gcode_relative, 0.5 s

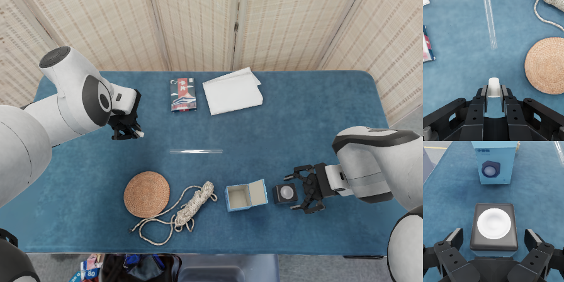R 393 -254 40, -10 70 -70, 99 14 0, 85. L 547 249 153, -3 -21 -98, -99 11 0, 18. Camera 220 -9 858, 39 2 -92, 4 -100 -1

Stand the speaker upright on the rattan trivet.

T1 G91 G1 X-0.5 Y4.6 Z-4.7 A0.1 B0.1 C-0.4 S40.7
T2 G91 G1 X0.0 Y0.0 Z0.0 A0.0 B0.0 C0.0 S0.0
